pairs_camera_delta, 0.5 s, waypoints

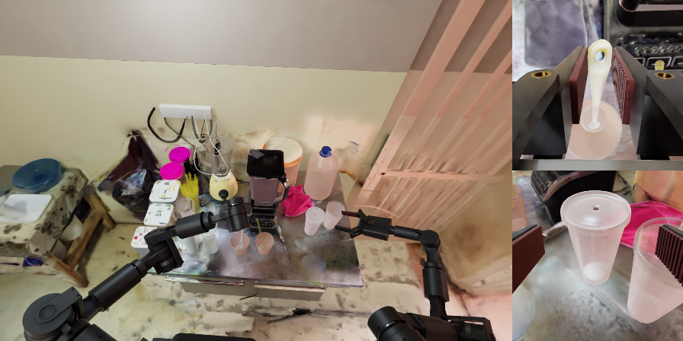R 394 235 1187, -77 -7 63, 52 -63 57, 83. L -61 204 1176, 3 28 96, 100 7 -5, 19. Camera 1228, 2 -68 -74

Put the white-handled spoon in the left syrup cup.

R: position x=+0 y=+0 z=+0 rotation rx=+0.0 ry=+0.1 rz=+0.0 grip=+2 | L: position x=-2 y=+28 z=+25 rotation rx=+0.0 ry=-0.4 rz=+0.3 grip=+16
